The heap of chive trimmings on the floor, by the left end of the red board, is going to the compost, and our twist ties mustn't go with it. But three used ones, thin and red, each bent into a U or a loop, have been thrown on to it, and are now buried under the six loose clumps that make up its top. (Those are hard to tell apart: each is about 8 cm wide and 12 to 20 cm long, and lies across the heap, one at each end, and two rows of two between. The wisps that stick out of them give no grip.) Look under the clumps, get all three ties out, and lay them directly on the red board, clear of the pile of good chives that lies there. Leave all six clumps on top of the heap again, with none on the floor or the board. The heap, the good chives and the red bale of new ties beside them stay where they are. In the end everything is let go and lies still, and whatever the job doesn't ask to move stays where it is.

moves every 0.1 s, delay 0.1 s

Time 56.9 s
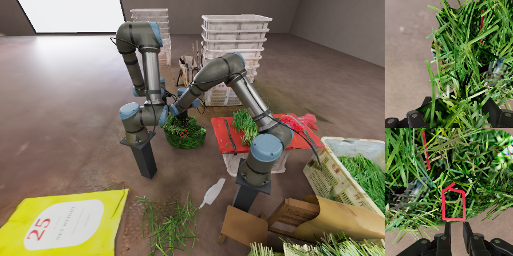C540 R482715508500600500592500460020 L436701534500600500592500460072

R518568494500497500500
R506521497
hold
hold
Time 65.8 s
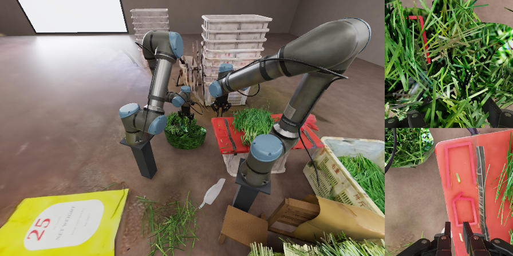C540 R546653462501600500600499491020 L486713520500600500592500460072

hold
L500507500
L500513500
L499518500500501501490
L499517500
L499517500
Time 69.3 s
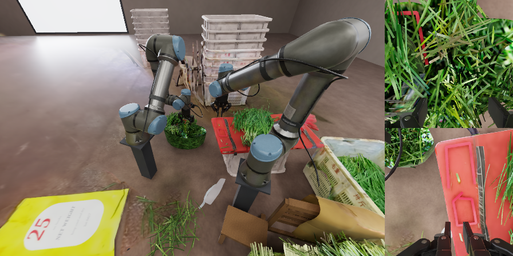C540 R546653462501600500600499491020 L486719520500600499591500459085

L500492500
hold
hold
L495500520
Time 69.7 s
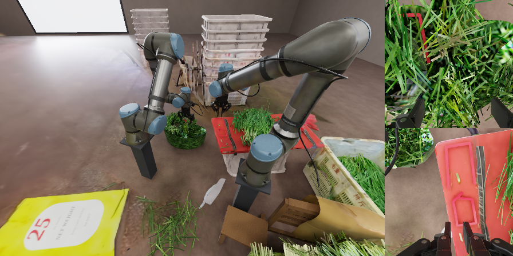C540 R546653462501600500600499491020 L486716520500600499591500459088

L478502564501499500500
L458503602501498500500
L454503594
L472501550
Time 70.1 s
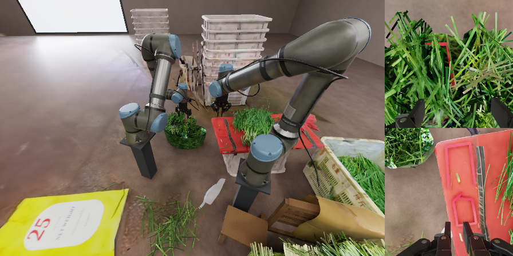C540 R546653462501600500600499491020 L477716543500600500592500461088

L491501513
hold
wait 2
L499505495
L498509492
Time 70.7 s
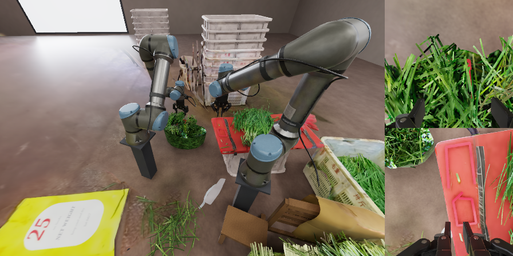C540 R546653462501600500600499491020 L472716551500600500592500461088

L496513489
L496513489
L496513489499500500500
L497512489
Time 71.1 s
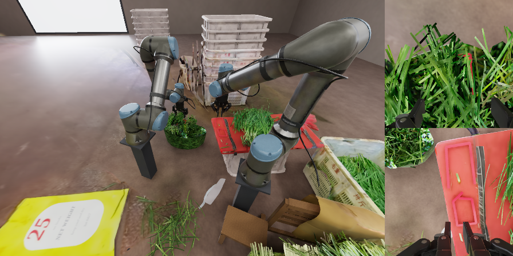C540 R546653462501600500600499491020 L471721548500600500592500461088

L497511490499501499500
L498513493
L499515497
L500517500
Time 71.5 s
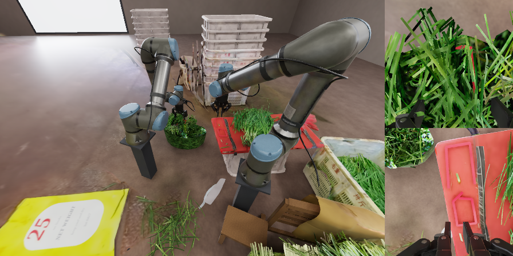C540 R546653462501600500600499491020 L470725545500600499592499460088

L500516501
L500516501
L500511500
L500507501
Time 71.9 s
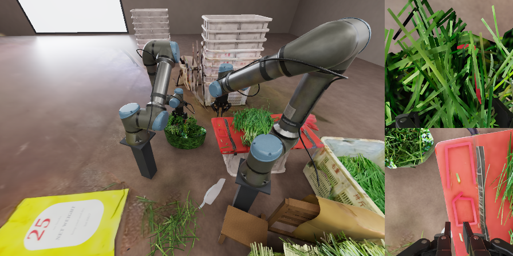C540 R546653462501600500600499491020 L470731544500600499592499460088

L500503501
L500503501
hold
L500501501501500500460
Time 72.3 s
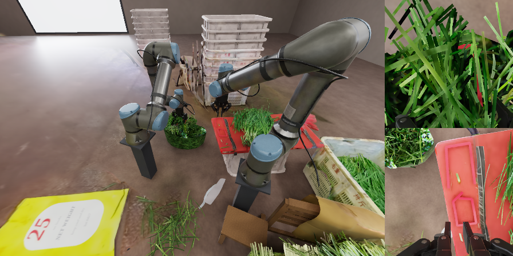C540 R546653462501600500600499491020 L470732544500600499592499460088

L500500501501500500460
L500500500500500500460
L501499498499500500460
L501498498499500500460
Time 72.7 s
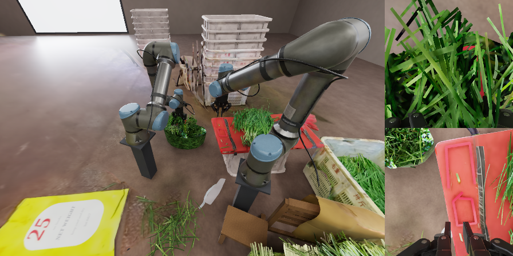C540 R546653462501600500600499491020 L469732545500600500592500460069

L501498498499500499460
L499498499500500499460
hold
hold
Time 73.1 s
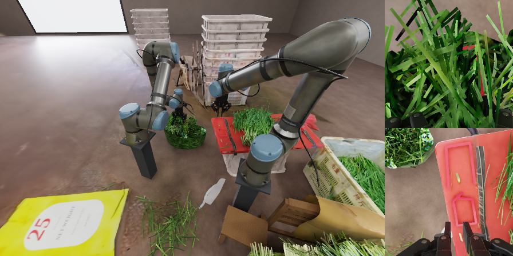C540 R546653462501600500600499491020 L469732545500600499592499460069

hold
hold
L500484500
L500468500
L500448501
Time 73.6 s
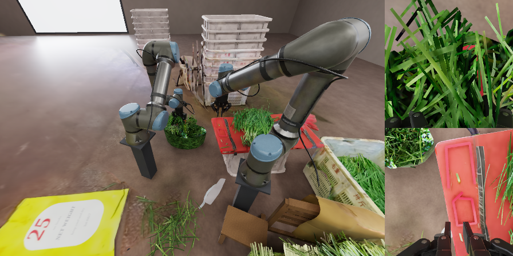C540 R546653462501600500600499491020 L469729544500600499592499460068

L500440501
L500442501
L500450500
L500473500
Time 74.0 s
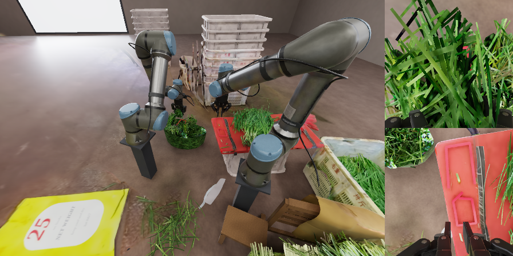C540 R546653462501600500600499491020 L469709545500600499592499460068

L500488500
hold
hold
L487500507
L452498522
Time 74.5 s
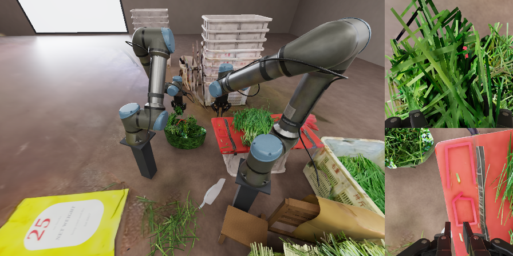C540 R546653462501600500600499491020 L469704545500600500592499460068

L409495537
L379492541
L380491532
L411494517
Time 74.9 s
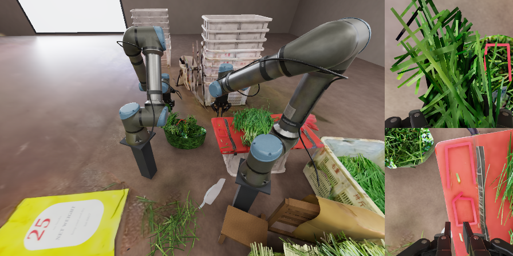C540 R546653462501600500600499491020 L437702556501600499592499460068

L457497506
L489498502
L500498501
hold
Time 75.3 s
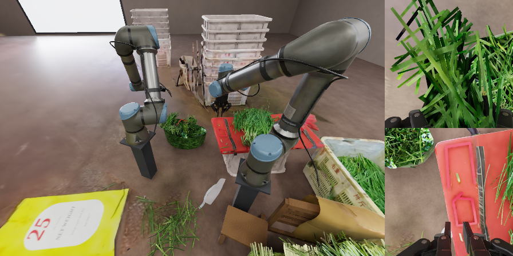C540 R546653462501600500600499491020 L421701559501600499592499460068

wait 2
R498500503
R491498511
R480497524500502500500
R469497537500503500500
R460500548500505500500
R453503557500505500500
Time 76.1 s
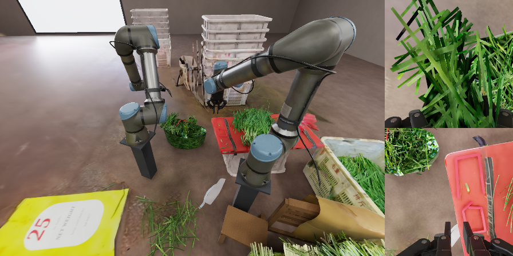C540 R536652474501600500599499488020 L421701559501600499592499460068

R446508564500506500500
R441515570500506500500
R437524573500507500500
R436533573500507500500
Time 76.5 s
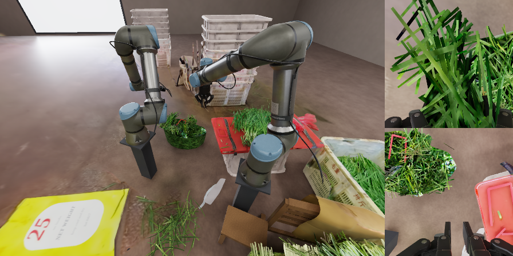C540 R518655495501600500598499481020 L421701559501600499592499460068

R436541571499508500500
R438548568499507500500
R442555563499507500500
R447560555500507500500
